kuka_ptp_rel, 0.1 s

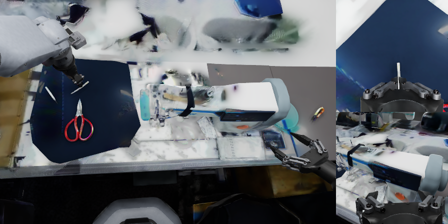R joints -132 49 110 123 52 -35 -54, 303 -438 247, 75 32 -58, 40 -92 2, 90. L joints 126 79 -40 -67 -114 32 32, 600 215 47, 6 -6 -100, -73 -69 0, 4. Camera 152 3 829, 39 -15 -91, -7 -99 14

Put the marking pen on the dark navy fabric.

L: PTP_REL {A1 -0.20, A2 0.11, A3 0.10, A4 -0.23, A5 0.13, A6 -0.23, A7 0.10}
L: GRIP(0.0)
